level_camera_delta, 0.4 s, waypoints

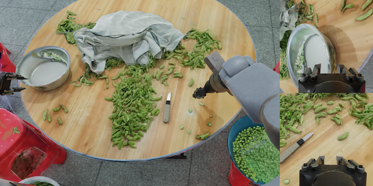R 157 801 547, -25 89 37, 84 1 55, 31. L -570 771 629, 32 76 56, -37 65 -67, 42. Camera 851, -7 81 58, 100 9 0

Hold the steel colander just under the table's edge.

R510502445501449500501 L504512509500499500500
